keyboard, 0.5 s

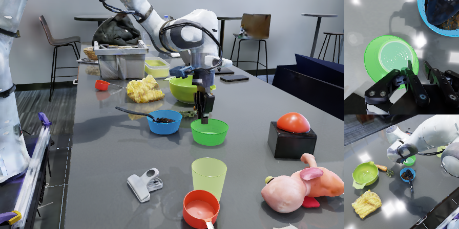R 106 391 912, 1 97 -24, -25 24 94, 25. Camera 435, 0 38 93, 100 -1 0

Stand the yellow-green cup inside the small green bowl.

> a1 r35 w3
